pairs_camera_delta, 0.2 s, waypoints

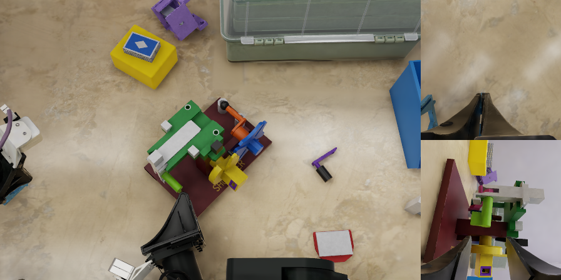R -51 113 792, -34 -86 39, -9 -38 -92, 45. L -343 65 831, 46 -12 88, 70 66 -27, 6. Camera 849, -1 -37 -93

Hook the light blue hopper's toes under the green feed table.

R: position x=+2 y=+1 z=-4 rotation rx=-0.2 ry=+0.0 rz=+0.1 grip=+1 | L: position x=+1 y=-2 z=-4 rotation rx=-0.2 ry=+0.1 rz=+0.0 grip=-6
